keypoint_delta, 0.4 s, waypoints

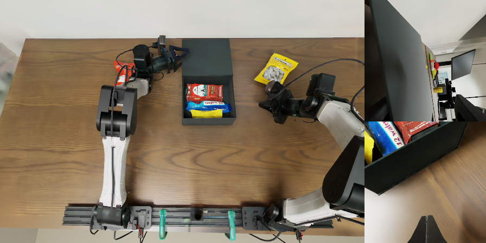R 276 693 309, -59 70 39, 55 0 84, 0. L 1 695 530, 92 5 40, 11 -98 -14, 52. Camera 794, -2 94 34, 100 2 0

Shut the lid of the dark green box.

R500500500500500500500500500 L495467501512492459504487504
